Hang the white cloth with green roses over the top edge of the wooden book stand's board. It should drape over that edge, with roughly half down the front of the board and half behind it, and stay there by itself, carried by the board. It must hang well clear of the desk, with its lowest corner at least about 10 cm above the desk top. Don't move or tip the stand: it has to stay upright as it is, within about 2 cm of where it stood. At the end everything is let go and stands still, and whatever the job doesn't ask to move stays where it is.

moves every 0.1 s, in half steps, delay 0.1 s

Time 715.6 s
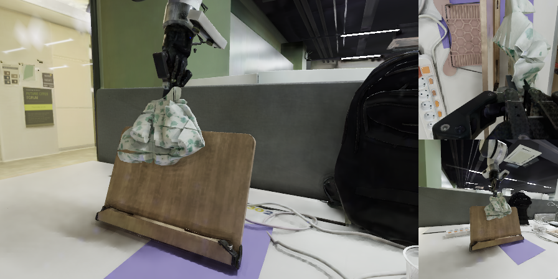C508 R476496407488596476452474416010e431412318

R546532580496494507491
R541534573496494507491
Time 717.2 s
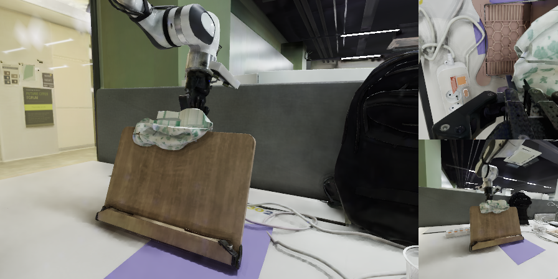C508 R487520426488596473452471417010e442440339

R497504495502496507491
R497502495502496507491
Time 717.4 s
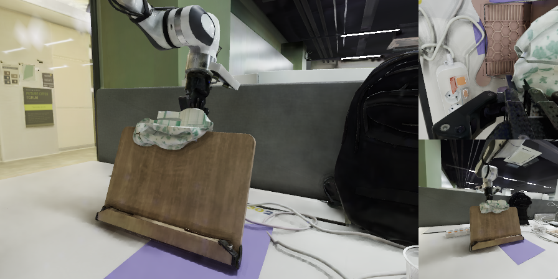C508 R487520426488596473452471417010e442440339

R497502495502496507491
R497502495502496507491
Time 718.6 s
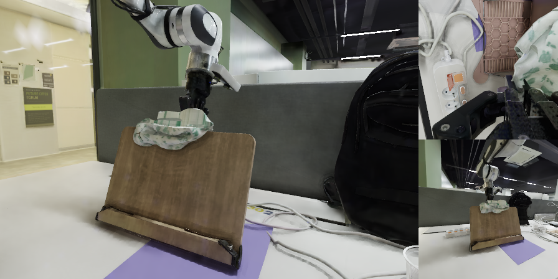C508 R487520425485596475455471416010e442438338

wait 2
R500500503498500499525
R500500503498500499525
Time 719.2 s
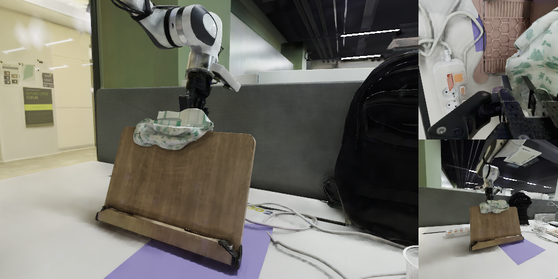C508 R487520425485596475455471416029e442438338

R502500501498500499505
hold
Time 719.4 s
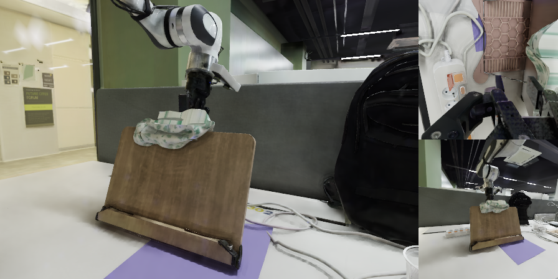C508 R486520425485596475455471416035e442438338

hold
hold
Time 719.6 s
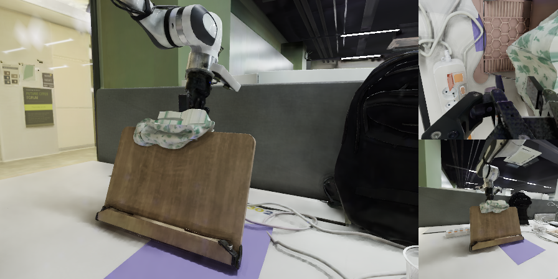C508 R487520425485596475455471416034e442438338

hold
hold
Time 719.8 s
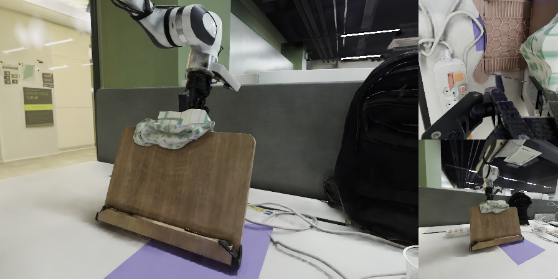C508 R486520425486596475455471415034e442438338

hold
hold
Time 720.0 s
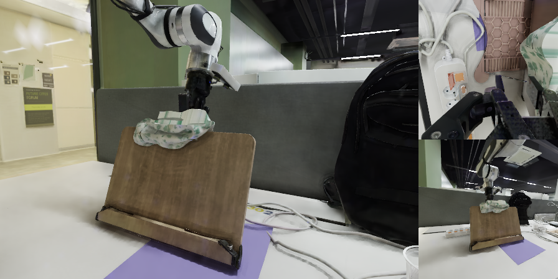C508 R486520426486596475455471415034e442439338

R504488501
R506474505
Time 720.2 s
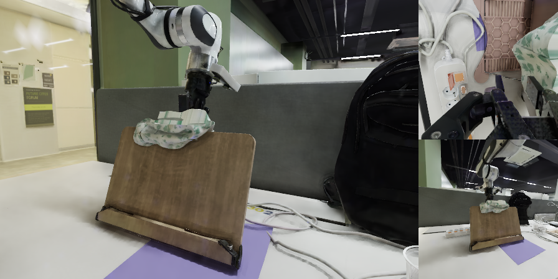C508 R486520426485596475455471415034e442439338

R511452512
R516434516
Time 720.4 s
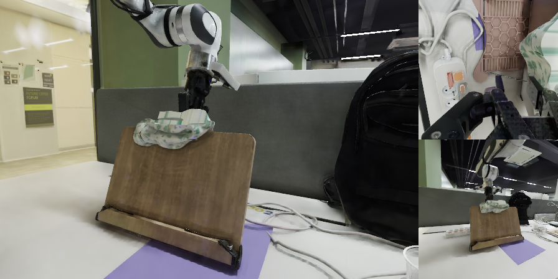C508 R486518426486595474456470415034e443440339

R514414512508502494500
R515402507515502492500
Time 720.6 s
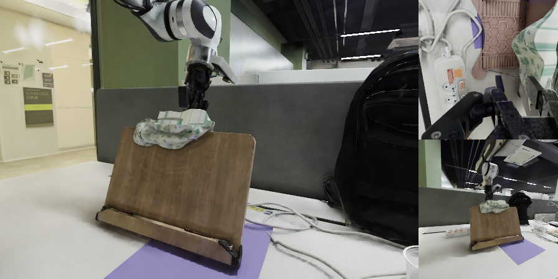C508 R487512428486596475456471415034e443441339

R507388495520502488500
R500376487523502488500
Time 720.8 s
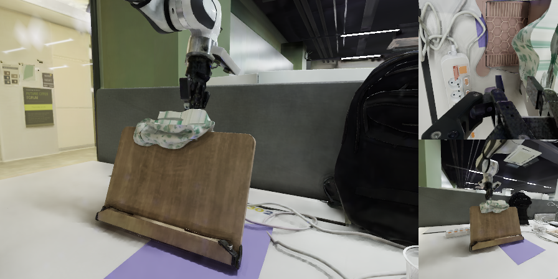C508 R488507429488597477455474414034e443439338

R495408481518502491500
R491446477511502493500
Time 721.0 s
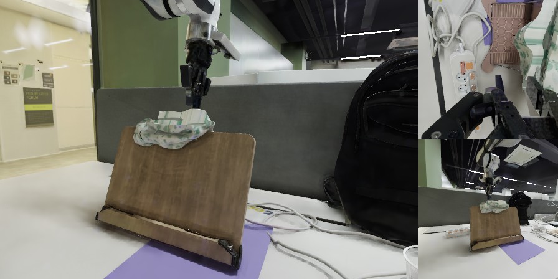C508 R488498429491598483455480413034e442434335

R492484478505502497500
R496508483
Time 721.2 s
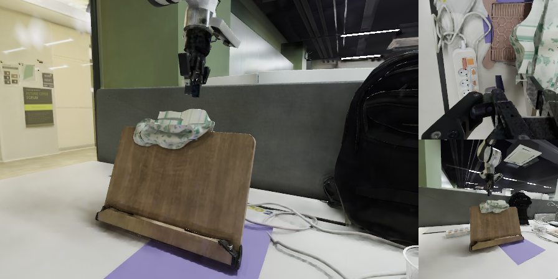C508 R488492428491599485454483413034e440429332

R499514489
R499510492
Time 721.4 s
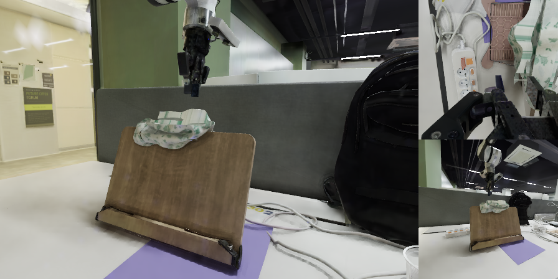C508 R487492428492599486454483413034e440428332

R497504487
R494506485
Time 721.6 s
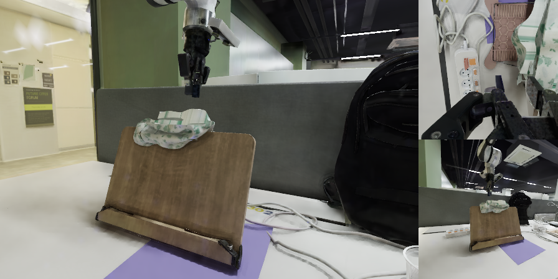C508 R488492429493599488454486412034e439427331

R496512483
R497518487
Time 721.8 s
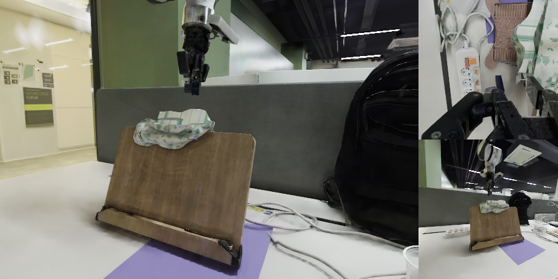C508 R487491428493599488454486412034e438425330

R501518493
R501512498
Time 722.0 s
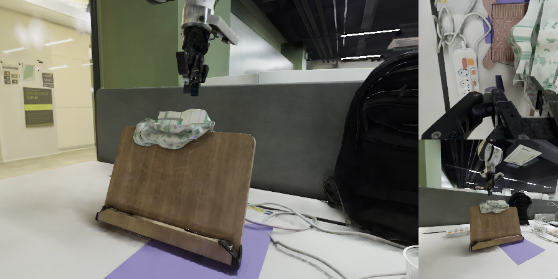C508 R487493426492599487453485413034e438425329

R502504501
R502500504
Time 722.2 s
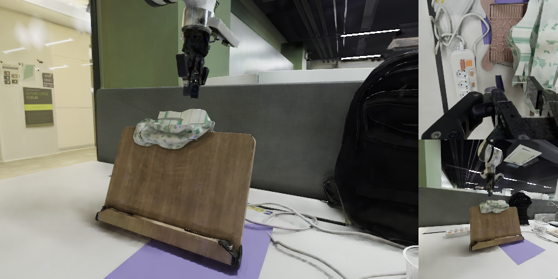C508 R487493426492599486453484413034e438425329

R501498506
R502498504
R502498504
R502498504
R502498504
R502498504
R502498504
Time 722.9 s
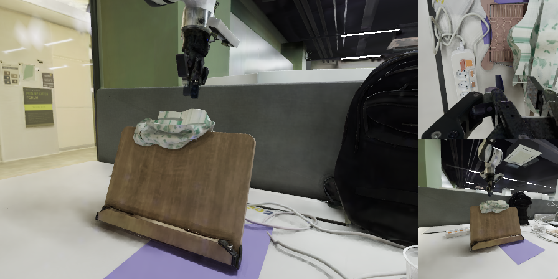C508 R487493426492599487453485413034e438425329

hold
hold
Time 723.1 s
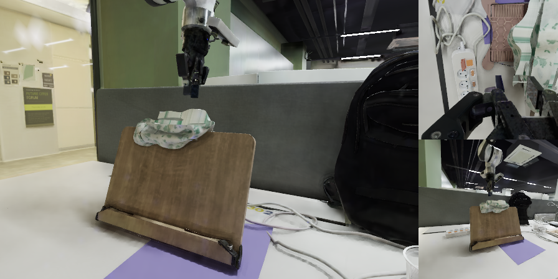C508 R487493426493599487453485413034e438425329

hold
R502504501
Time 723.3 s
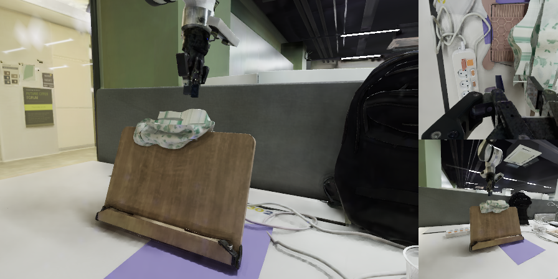C508 R487493427493599487453485413034e438425329

R500504500
hold
hold
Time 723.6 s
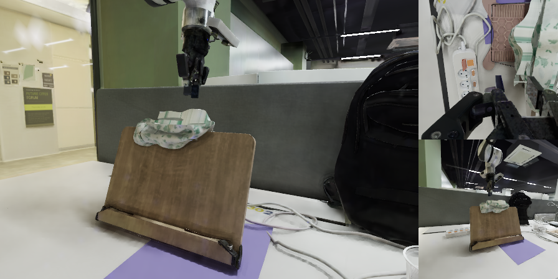C508 R487493427493599487453485413034e438425329

hold
hold
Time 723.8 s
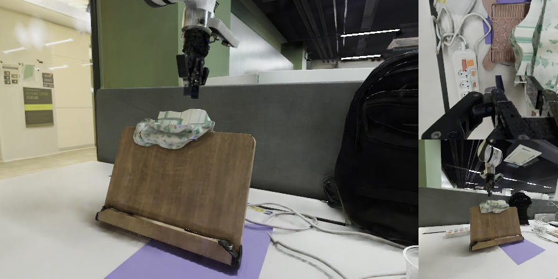C508 R487493427493599487453485413034e438425330

hold
hold
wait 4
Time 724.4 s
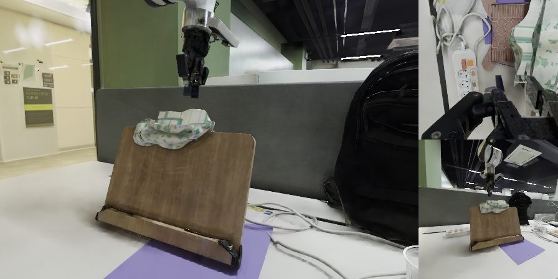C508 R487493427493599487453485413034e438425330

hold
hold
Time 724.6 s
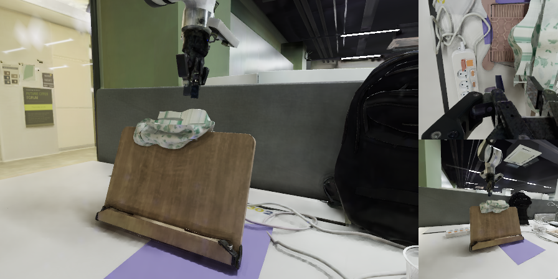C508 R487493427493599486453485413034e438425330

hold
hold
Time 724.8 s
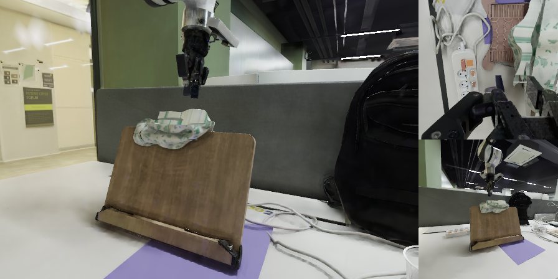C508 R487493427493599486453485413034e438425330

hold
hold
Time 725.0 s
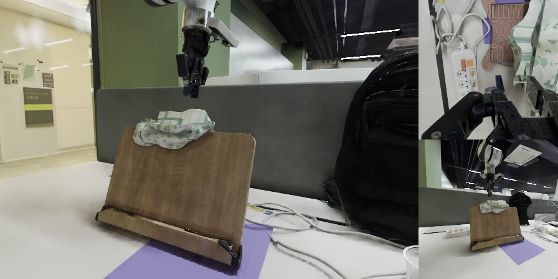C508 R487493427493599486453485413034e438425330

hold
hold
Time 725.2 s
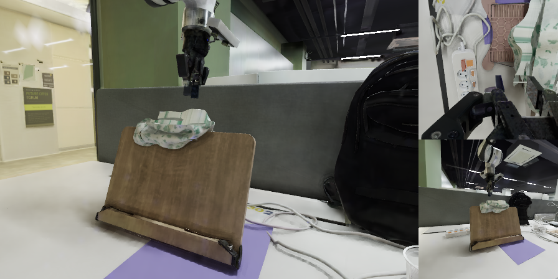C508 R487493427493599486453485413034e438425330

done
